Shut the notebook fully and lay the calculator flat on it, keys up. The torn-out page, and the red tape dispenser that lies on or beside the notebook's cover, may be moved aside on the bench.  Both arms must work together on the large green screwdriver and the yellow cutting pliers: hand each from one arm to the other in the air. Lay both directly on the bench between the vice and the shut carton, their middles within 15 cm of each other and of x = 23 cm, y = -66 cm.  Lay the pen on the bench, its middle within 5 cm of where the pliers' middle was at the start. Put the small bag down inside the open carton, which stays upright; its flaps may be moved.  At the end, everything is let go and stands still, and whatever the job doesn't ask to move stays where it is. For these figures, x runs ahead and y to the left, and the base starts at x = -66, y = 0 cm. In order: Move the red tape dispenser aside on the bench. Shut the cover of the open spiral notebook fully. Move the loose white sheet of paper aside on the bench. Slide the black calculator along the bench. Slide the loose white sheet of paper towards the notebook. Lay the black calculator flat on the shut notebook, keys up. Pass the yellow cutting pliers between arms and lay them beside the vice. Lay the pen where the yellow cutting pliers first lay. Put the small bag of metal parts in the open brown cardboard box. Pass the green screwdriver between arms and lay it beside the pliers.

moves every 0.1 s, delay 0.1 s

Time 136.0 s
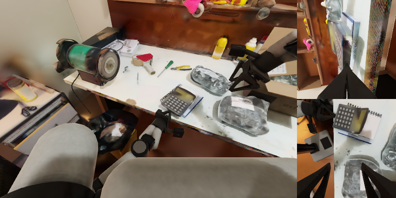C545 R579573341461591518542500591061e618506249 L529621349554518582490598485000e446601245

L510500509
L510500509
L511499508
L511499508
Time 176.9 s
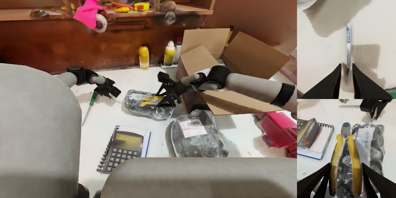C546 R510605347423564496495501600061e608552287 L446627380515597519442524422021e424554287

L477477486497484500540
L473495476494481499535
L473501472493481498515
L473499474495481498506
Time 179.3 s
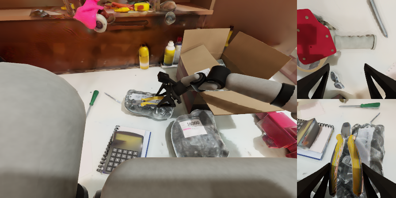C546 R510605347423564496495501600061e608552287 L387608337503599513586504449070e413520258

L478496480499479499500
L479496480498480498500
L477496478498479498500
L477495480499479499500
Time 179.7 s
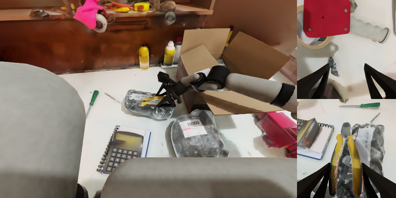C546 R510605347423564496495501600061e608552287 L378607329501599511597502476070e413519257

L477494480499480499500
L479494481499481499500
L482494485499484499500
L486496489500487499500
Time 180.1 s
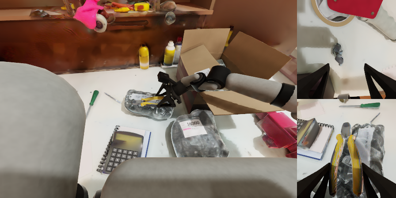C546 R510605347423564496495501600061e608552287 L368605321498600509600502503070e413519257

L493497494500493499500
L496499495500494499500
L496498495500494498500
L494498494500493499500
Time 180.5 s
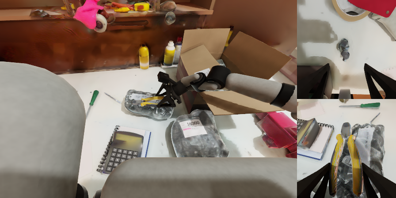C546 R510605347423564496495501600061e608552287 L364604318497600509599502515070e413519257

L496499495500494499500
L497500496500495498500
L497499496500495498500
L497499495500495499500
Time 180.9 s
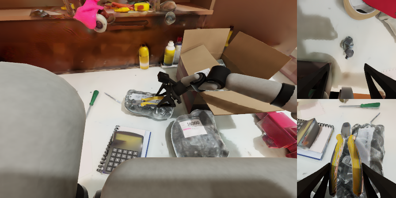C546 R510605347423564496495501600061e608552287 L361603316496600508597502523070e413520257

L500500497500496498500
hold
hold
L503501500
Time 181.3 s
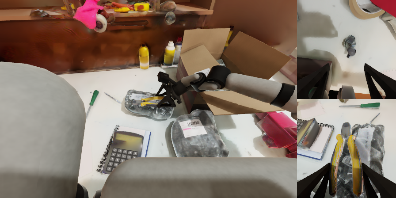C546 R510605347423564496495501600061e608552287 L360603315496600508596502527070e413520258

L502501500
L502500500
hold
hold
hold
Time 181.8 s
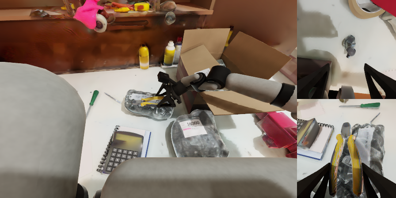C546 R510605347423564496495501600061e608552287 L360603315496600508596501527070e413520258

L503514500500502500500
L505529500
L504531498499503500500
L505534496498503500500
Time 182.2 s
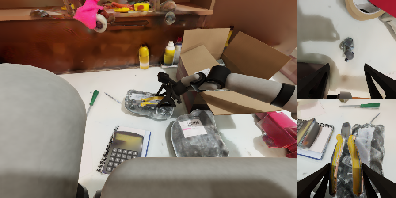C546 R510605347423564496495501600061e608552287 L361609316498600509597500525070e412522259

L503534497499503501500
L502529496499503501500
L503526496
L500522498
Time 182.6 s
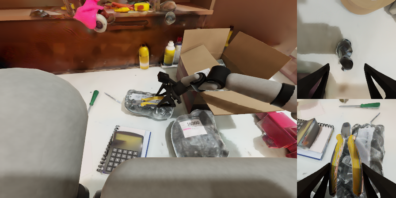C546 R510605347423564496495501600061e608552287 L363620316499600509598499521070e412527261

L498521498
L500522498
L500513499499500501460
L499505499499501501460
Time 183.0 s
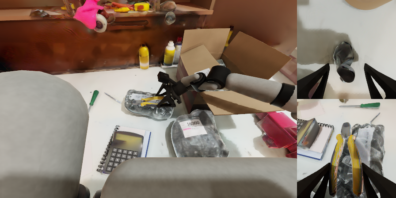C546 R510605347423564496495501600061e608552287 L364628316499600508598499521063e412531263

L497500499500501502460
L497499499500500502465
L498499498499500501474
L498499499499500501476
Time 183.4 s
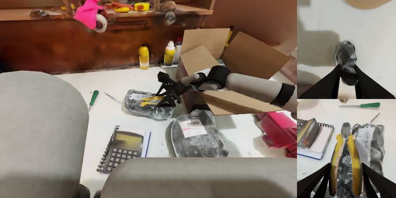C546 R510605347423564496495501600061e608552287 L363629316498600509598500521025e412531263

L499500499500500501477
L499500498500500501478
hold
L500491500
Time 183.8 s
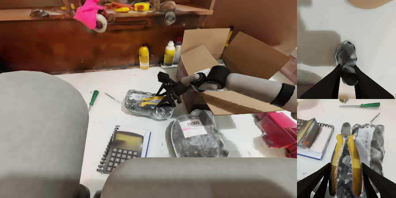C546 R510605347423564496495501600061e608552287 L363629316497600508598501521024e412531263

L501482500
L500468501
L497457501
L497470500
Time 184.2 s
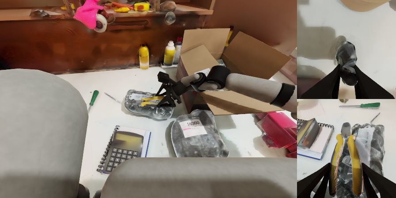C546 R510605347423564496495501600061e608552287 L364622316498600508598501521024e412528261

L498487500
L500498499
hold
hold
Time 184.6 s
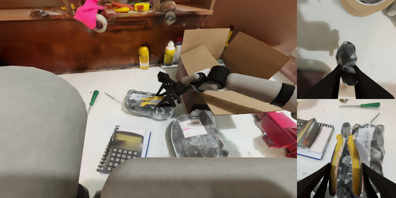C546 R510605347423564496495501600061e609551286 L363616316497600509598501521024e412524260

hold
R507487495 L511495505500506500490
R514475489 L521491511500512501490
R517466488 L525488515501514501490
R517465490 L521484516503513502490
R518467488 L519485514503512502490
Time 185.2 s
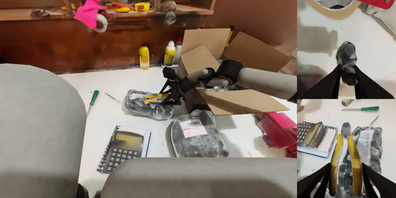C546 R515596343423564496496501600061e613545282 L372615320498600509600501505023e413522258

R518469486 L520486513502512502490
R517467487 L521485515502513502490
R517466487 L522485515502513502490
R516467486 L522486514502513502490
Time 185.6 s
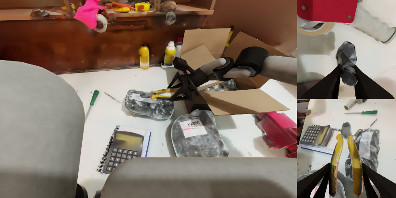C546 R522584338423564496496501600061e617533274 L381611326498599511599504487023e413519256

R516467486 L522487514502513501490
R516467486 L522487514502513501490
R517467487 L522486514502513502490
R517467487 L523486514501513502490
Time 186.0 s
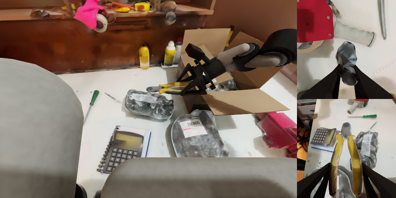C546 R528572333423564496496501600061e619522264 L391606332498599513595506469023e414517255

R517467485e494467468 L523486515501513502490
R516467486e493470468 L523487516502513501490
R510479492 L528487517502515501490
R506491502 L530485519502516502490
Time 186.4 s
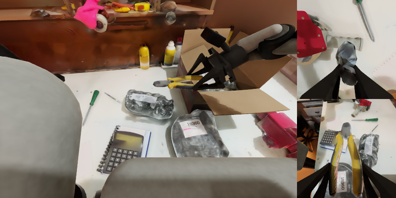C546 R534561327423564496495501600061e617511254 L399602336498599514587508452023e414516255

L525486517503513501490
L524485518503513501490
L526483519503515502490
L524484518503513502490
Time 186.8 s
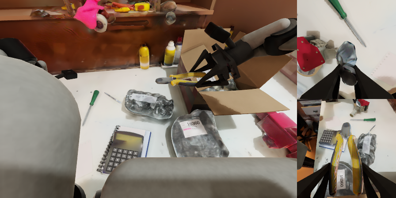C546 R535559327424565497496500600061e617510252 L409599341499599515576511436023e414516256

L527485519503513501490
L527484519502515502490
L525484518503513502490
Re496495498 L527484519504513502490
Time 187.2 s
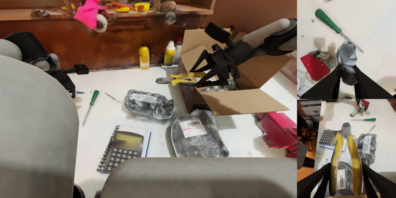C546 R535559327424564497496500600061e617510252 L419595347499599517563514423023e414517258

Re495494497 L527484519503515503490
R500495501 L525485517503513502490
R499494501503499499490 L527484518503514502490
L528483519503515503490
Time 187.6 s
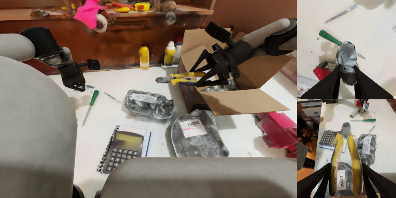C546 R535559328423564497496501600061e616509252 L429591353499598519547517414023e415519262

L526485517503513502490e500508511
L528485517503514502490e500509512
L527487517502515503490
L525491513501512502490
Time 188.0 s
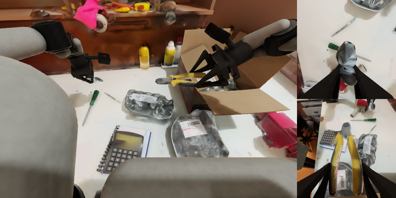C546 R535559327423564496495500600061e616509251 L439585360499597523529522407023e415521266

L526488515502513502490
L527485518502515503490
L523487515502512502490
L526487515502513502490
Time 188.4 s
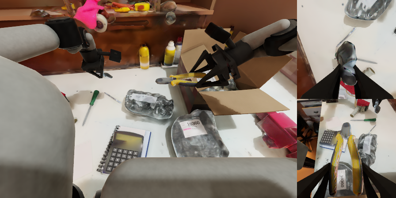C546 R535559327423564496496500600061e616509251 L449582366501597524510524403022e417524271

L527485517502515503490
L524486516502512502490
L527486515502512502490
Re496495499 L527484518503514504490
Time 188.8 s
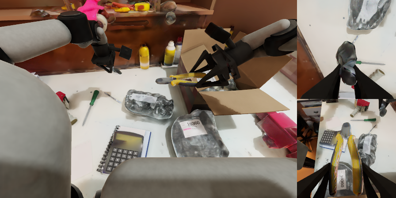C546 R535559327423564496496500600061e616508251 L459578371502597525491525404022e419526277

Re496495499 L524485516503512503490
R499496501 L526485515503513502490
R498495501 L527483518503514504490
R500502499 L523483516503512503490
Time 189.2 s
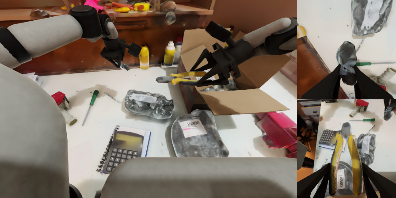C546 R535559328423564497496499600061e615508251 L468575376502596526472526407022e423527283

R500502498 L527482516503513503490
L528483518503514504490e518493518
L524484516503511503490e517491515
L528482514503513503490
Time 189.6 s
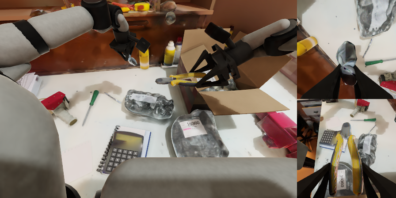C546 R535559327423564496495500600061e615508251 L478570383502596529455526414022e429528290

L530484517503515504490
L525489514502512503490
L527484514503512502490e521490514
L529481517503514504490e526487515
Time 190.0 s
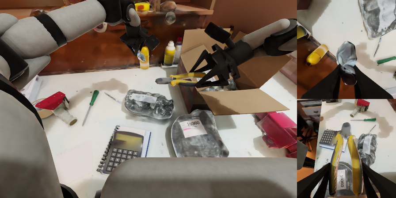C546 R535559327423564496495500600061e615508251 L488567388502595530439525425022e436527297

L525482516503512503490
L530485513503513503490
L528485514503513503490
L524484514502511502490
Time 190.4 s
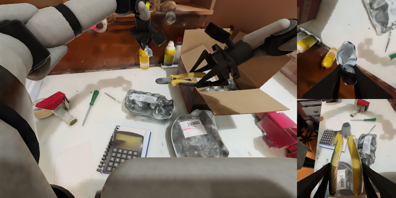C546 R535559327423564496496500600061e615508251 L497563394502595532425523438022e445524302

L517488508501507501490e519486505
L514491506501506501490e517484503
Re496495499 L515489507502507501490
Re496495499 L515489507502506500490
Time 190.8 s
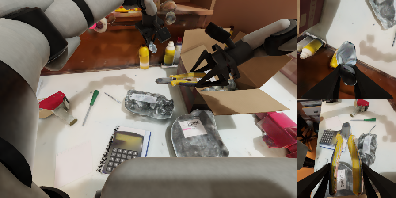C546 R535560327423564496496501600061e615507251 L502560397502595532418520446022e453522305

R499496501 L516489506502505499490
R498494501 L512490505502504500490
L508492505502504500490e513489501
R500502498 L508492505501504500490e514488500
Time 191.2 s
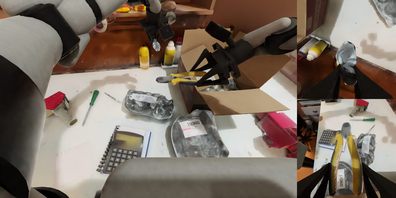C546 R535559328423564497496500600061e614507251 L507558399503594534415520452022e458521307

L510491504501504500490
L513493503501504499490
L508493502
L503494502
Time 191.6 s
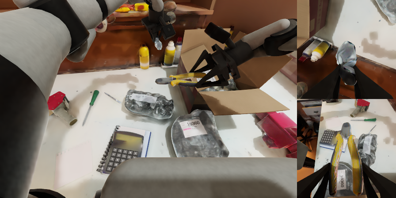C546 R535559327423564496495500600061e614507251 L509558400504594534412519456022e462519308

L502495501
L501495501
L501495501
L501495501
L502495501
L501496501
L501497501
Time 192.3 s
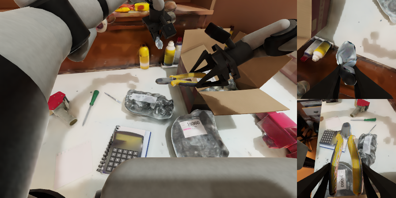C546 R535560327423564496495500600061e614507251 L510557401504594534412520456022e463519308

hold
hold
hold
hold
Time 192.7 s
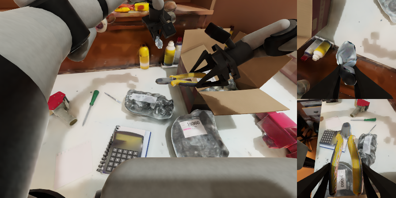C546 R535560327423564496495500600061e614507251 L510556401505594534413520456022e463518308

B502495499
B503490498
B504485497
B504482496
B504481495
B504481495
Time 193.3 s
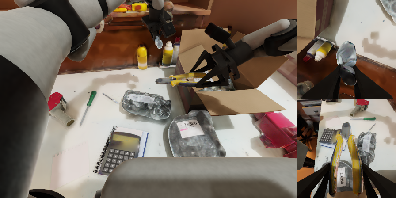C545 R534555326423564497496500600061e612502249 L509552400505594534412520457021e462514307

B504481495
B505481496
B505481496
B505481496
